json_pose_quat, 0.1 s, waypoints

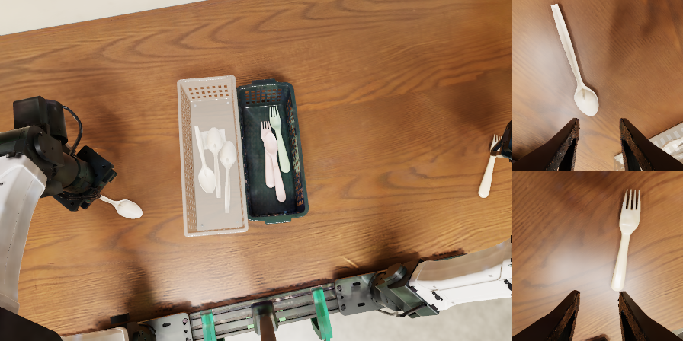R 217 -542 102, 1 -3 -100, -51 -86 2, 35. L 310 267 100, 0 -1 -100, 67 -74 0, 36. Camera 148 -6 753, 20 -5 -98, -20 -98 1
{"right": {"position": [0.217, -0.542, 0.102], "rotation": [0.011, 0.964, -0.266, 0.009], "gripper": 0.035}, "left": {"position": [0.310, 0.267, 0.100], "rotation": [0.002, 0.933, 0.360, -0.003], "gripper": 0.036}}

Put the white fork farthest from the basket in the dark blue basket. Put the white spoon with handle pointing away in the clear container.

{"right": {"position": [0.212, -0.554, 0.087], "rotation": [-0.001, 0.969, -0.248, -0.003], "gripper": 0.036}, "left": {"position": [0.306, 0.285, 0.090], "rotation": [-0.003, 0.919, 0.393, -0.010]}}
